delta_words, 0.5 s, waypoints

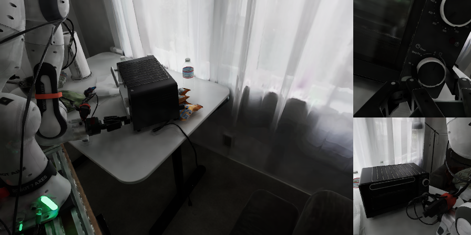R -262 575 720, 92 13 38, 40 -31 -86, 42. Camera 646, -4 62 78, 100 7 0

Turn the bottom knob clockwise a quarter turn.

R right 4 up 1 away 2 tipaway 50 cw 8 tipleft 21 close 40
